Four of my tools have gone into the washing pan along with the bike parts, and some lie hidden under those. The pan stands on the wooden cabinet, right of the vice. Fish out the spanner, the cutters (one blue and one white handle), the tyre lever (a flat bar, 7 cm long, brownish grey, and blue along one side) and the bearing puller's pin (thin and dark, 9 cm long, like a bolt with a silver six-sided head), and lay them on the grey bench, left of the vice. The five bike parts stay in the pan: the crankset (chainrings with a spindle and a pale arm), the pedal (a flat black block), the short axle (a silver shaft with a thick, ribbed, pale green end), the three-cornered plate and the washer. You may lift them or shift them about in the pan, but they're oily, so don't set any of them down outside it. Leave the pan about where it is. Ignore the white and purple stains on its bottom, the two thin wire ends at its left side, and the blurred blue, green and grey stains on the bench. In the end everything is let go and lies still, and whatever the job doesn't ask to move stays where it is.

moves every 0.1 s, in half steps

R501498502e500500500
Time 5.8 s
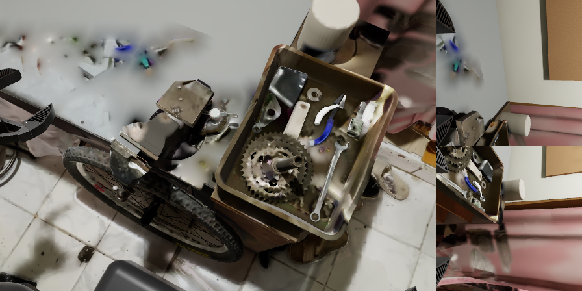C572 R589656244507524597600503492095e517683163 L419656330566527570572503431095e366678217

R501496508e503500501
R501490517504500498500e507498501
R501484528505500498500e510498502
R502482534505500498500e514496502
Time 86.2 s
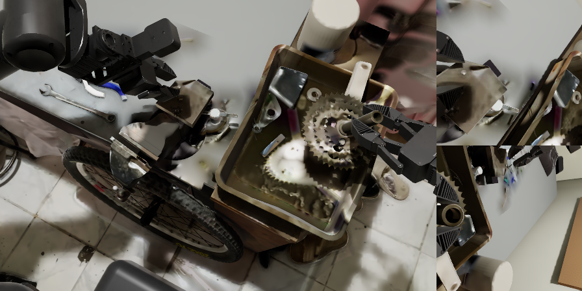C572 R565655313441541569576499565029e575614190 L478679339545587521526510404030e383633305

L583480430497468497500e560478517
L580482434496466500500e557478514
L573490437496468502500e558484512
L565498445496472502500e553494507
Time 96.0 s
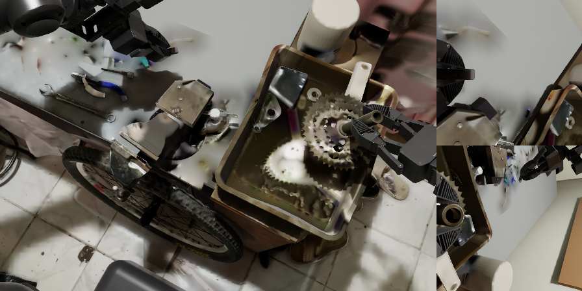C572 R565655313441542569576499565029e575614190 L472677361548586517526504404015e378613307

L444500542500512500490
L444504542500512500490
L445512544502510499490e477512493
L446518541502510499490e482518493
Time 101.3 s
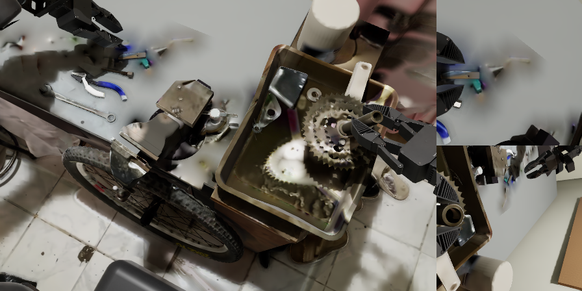C572 R565655313441542569576499565029e575614190 L441688378550586509510505401028e366618302

R476504476e502492471
R454508455501500497490e504484446
R431512439e501484429
R417508432e498488426
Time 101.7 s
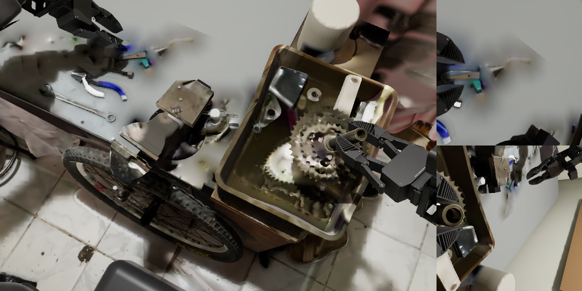C572 R555657304442542570576497564029e576612180 L441688377550586509510505401028e366618302

R420506439499498503490e496492436
R445504459e495496459
R474502481e497500484
R494500496
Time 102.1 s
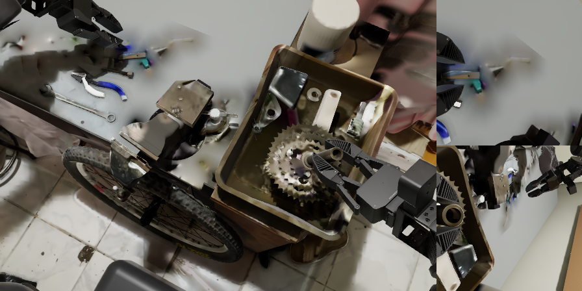C572 R546658297441541569576499565029e575611172 L441688377550586509510505401028e366618302

hold
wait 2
R500512500
R500524500
R499532498
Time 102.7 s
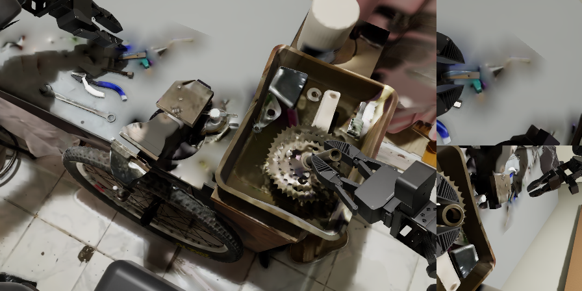C572 R546660297441541570576498565029e575611172 L441688377550586509510505401028e366618302

R499534498501500502490
R500532500
R500534500
R502534499
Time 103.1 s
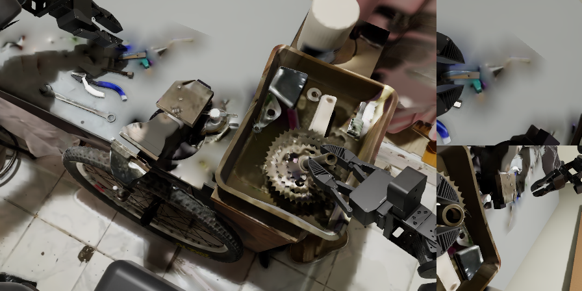C572 R546666297441541570576498565029e575613174 L441688377550586509510505401028e366618302

R499530498
R500520500
R500518500
R500518500
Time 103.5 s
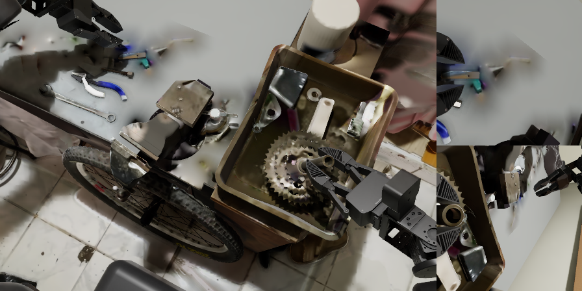C572 R546670298441541570576498565029e575614175 L441688377550586509510505401028e366618302

R499522498
R499522498
R500518500
R500518500
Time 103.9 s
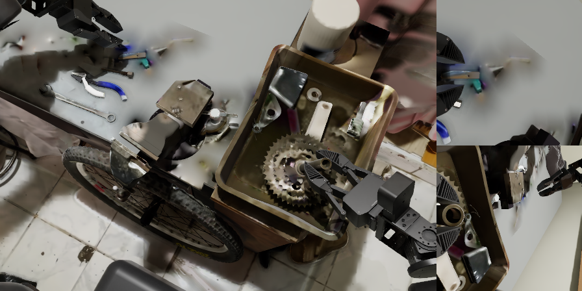C572 R546674297441541570576498565029e575615176 L441688377550586509510505401028e366618302

R500516500
R499514498
R499512498
R500512500
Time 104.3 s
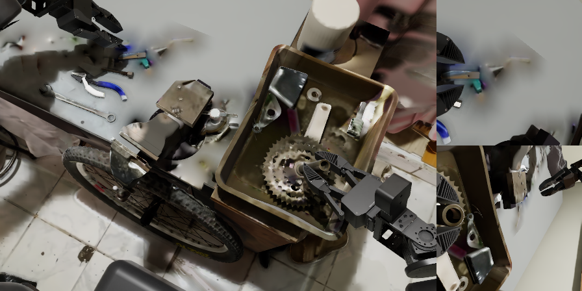C572 R546676297441541570576498565029e576616177 L441688377550586509510505401028e366618302

R500512500
R500512500
R499510498
R497510499
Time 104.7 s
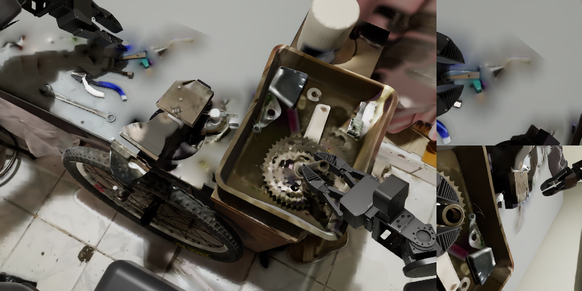C572 R546678297441541570576498565029e576616178 L441688377550586509510505401028e366618302

R497512499
R500512500
R500512500
R500512500
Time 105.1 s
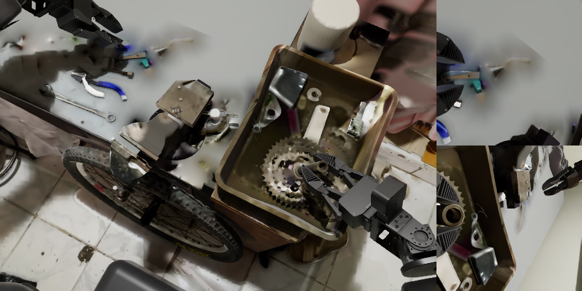C572 R546680298441541570576498565029e576617178 L441688377550586509510505401028e366618302

R499510498
R499506498
R499504498
R499504498
R499504498
R499504498
R499504498
R499504498
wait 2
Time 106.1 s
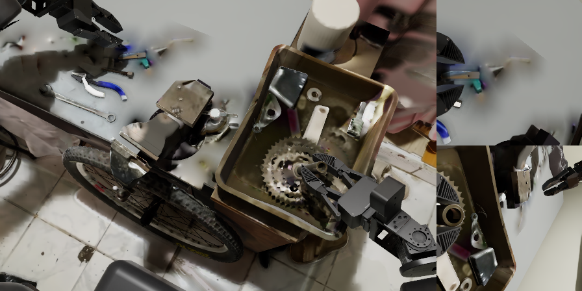C572 R546680298441540570576498565029e576617179 L441688377550586509510505401028e366618302

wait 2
R500502500500498500529
R500502500500498500529
R501502497500500500526
R501504497498500501512
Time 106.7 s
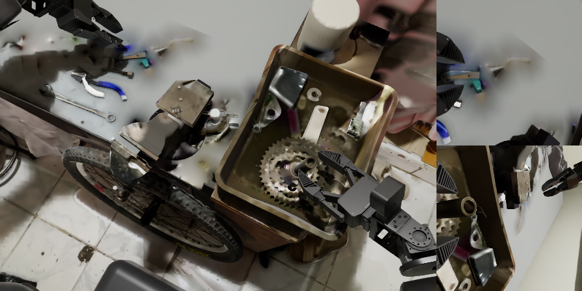C572 R546680298441540570576498565054e576617179 L441688377550586509510505401028e366618302

hold
hold
hold
hold
R506488493
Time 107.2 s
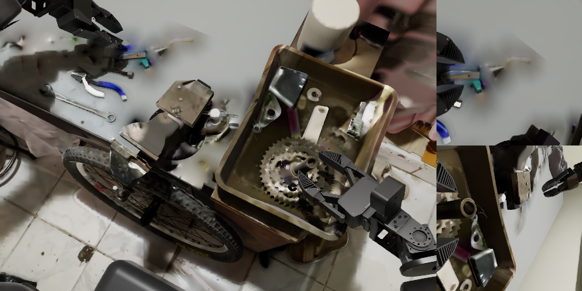C572 R546680298440540569575498566057e576617179 L441688377550586509510505401028e366618302

R511474486
R522454480
R524442474
R530430469
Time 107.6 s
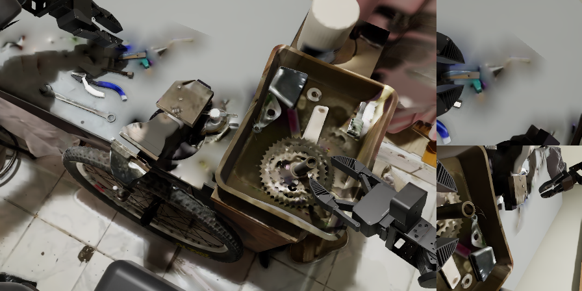C572 R551672292440541569575499566057e575615172 L441688377550586509510505401028e366618302

R531424467
R518450481
R505480496
hold
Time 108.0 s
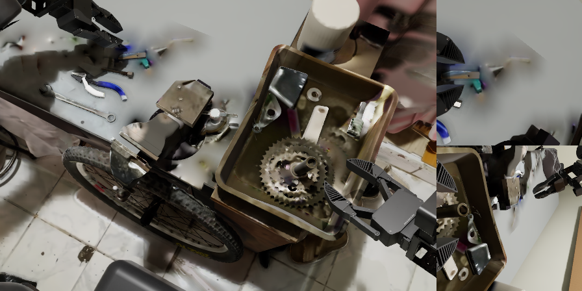C572 R554664289440540569575499566057e574613166 L441688377550586509510505401028e366618302

hold
hold
hold
hold
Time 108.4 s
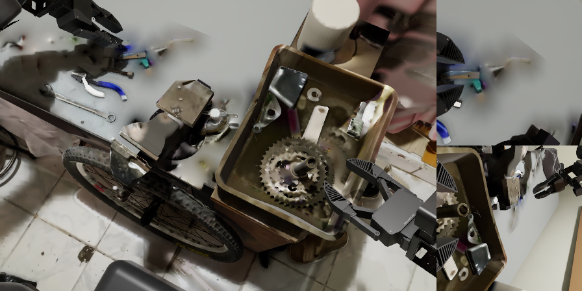C572 R554664289440540569575499566057e574613166 L441688377550586509510505401028e366618302

hold
hold
hold
hold
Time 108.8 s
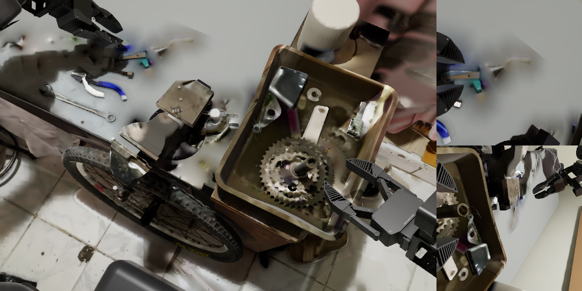C572 R554664289440540569575499566057e574613166 L441688377550586509510505401028e366618302

hold
hold
hold
hold
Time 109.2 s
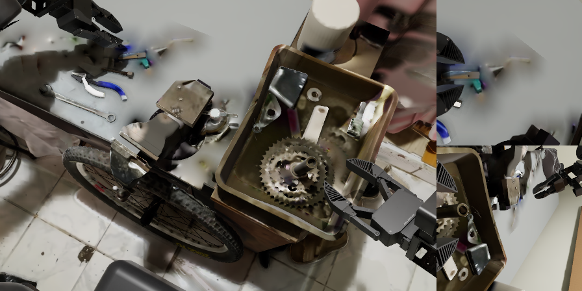C572 R554664289440540569575499566057e574613166 L441688377550586509510505401028e366618302

done
